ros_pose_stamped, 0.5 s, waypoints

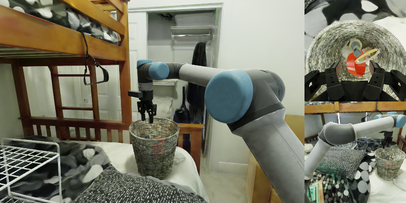R 767 135 329, -2 -3 -100, 98 17 -3, 56. Camera 54 511 592, 85 -49 -20, -50 -87 -1
pose: {position: {x: 0.7674, y: 0.1349, z: 0.3292}, orientation: {x: 0.643, y: 0.766, z: -0.017, w: 0.000}}
gripper: {position: 0.0563}

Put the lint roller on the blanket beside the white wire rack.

pose: {position: {x: 0.7706, y: 0.1328, z: 0.2214}, orientation: {x: 0.642, y: 0.766, z: -0.029, w: -0.009}}
gripper: {position: 0.0564}
